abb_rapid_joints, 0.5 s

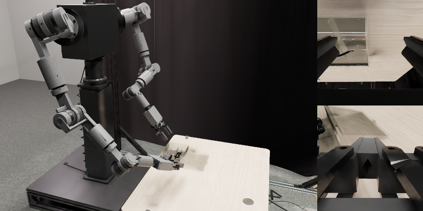R joints 113 -88 -73 -23 92 54 -127, 499 -147 65, 41 80 -44, 89 -46 1, 0. L joints 64 96 -3 -72 13 83 71, 349 115 74, 61 1 -79, -1 100 1, 74. Camera 849 -1408 860, -33 88 -34, 94 35 0
T_ROB_R: MoveAbsJ [113.4,-87.7,-73.5,-23.3,92.1,54.3,-126.9], vmax, fine, tool0;
T_ROB_R: g_MoveTo 0.0;
T_ROB_L: MoveAbsJ [64.3,96.4,-2.8,-71.6,13.3,82.6,70.7], vmax, fine, tool0;
T_ROB_L: g_MoveTo 74.2;

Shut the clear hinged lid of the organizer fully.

T_ROB_R: MoveAbsJ [112.8,-88.6,-70.1,-19.7,94.8,54.5,-132.6], vmax, fine, tool0;
T_ROB_R: g_MoveTo 0.5;
